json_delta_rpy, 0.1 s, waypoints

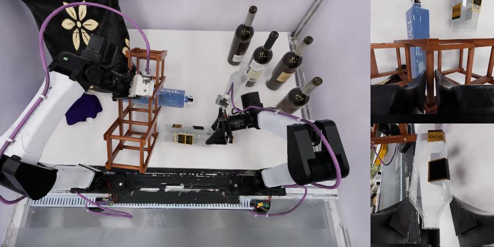R 181 -115 76, -9 95 -30, 71 -15 -69, 66. L 281 138 219, 11 -59 -80, -97 11 -21, 12. Camera -32 -23 830, 33 0 -94, 1 -100 0

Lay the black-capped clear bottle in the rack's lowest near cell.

{"right": {"position": {"x": -2.1, "y": 6.0, "z": 14.0}, "rotation": {"roll": 5.2, "pitch": 0.7, "yaw": 1.4}, "grip": 0.29}, "left": {"position": {"x": 0.1, "y": 0.4, "z": 0.1}, "rotation": {"roll": 0.1, "pitch": 0.0, "yaw": 0.0}, "grip": 0.00}}
